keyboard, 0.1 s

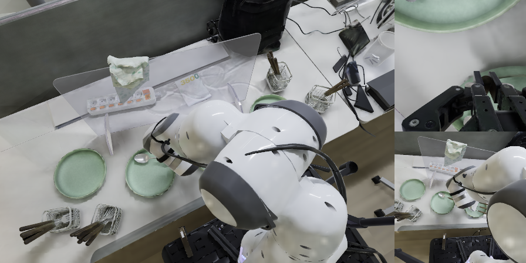R -80 981 291, -31 95 2, -4 1 -100, 15. Camera 1039, 0 92 38, 100 0 0

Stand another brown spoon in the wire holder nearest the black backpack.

> d7 r12 w3 l1 x15
